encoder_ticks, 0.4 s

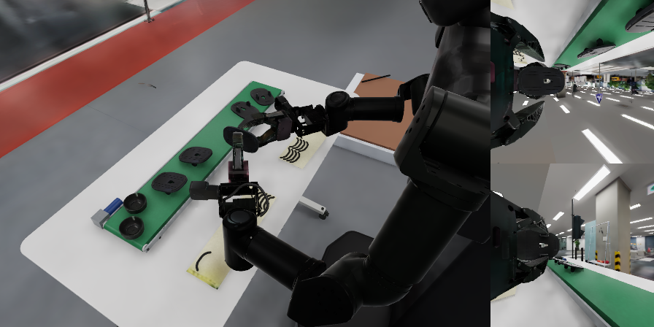R joints -2 -21 16 -90 -104 32 11, 488 -18 140, 67 74 0, 0 0 -100, 60. L joints -12 25 -19 -80 105 46 -15, 478 7 142, 50 -87 1, 0 1 100, 96. Camera 113 645 799, 33 -62 -72, -88 -47 0
2024,1808,2235,1020,868,2411,2168,60,1907,2333,1828,1140,3244,2571,1873,96

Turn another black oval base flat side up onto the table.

2024,1808,2234,1019,868,2411,2168,48,1901,2315,1819,1140,3236,2560,1887,96
